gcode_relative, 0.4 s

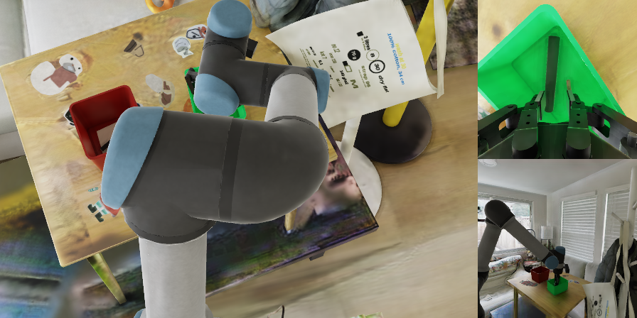R 543 -42 573, 0 14 -99, -59 -80 -12, 28. Camera -111 68 1744, 40 -10 -91, -25 -97 0

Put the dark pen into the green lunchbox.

G91 G1 X0.0 Y0.1 Z43.8 A0.0 B0.0 C0.0 S28.0
